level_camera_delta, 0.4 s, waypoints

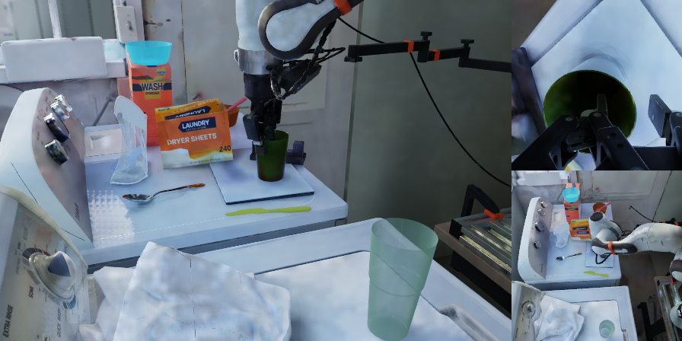R 21 349 957, 6 99 9, -45 11 -89, 40. Camera 445, 0 39 92, 100 0 0

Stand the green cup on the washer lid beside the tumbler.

R499498501500500500500
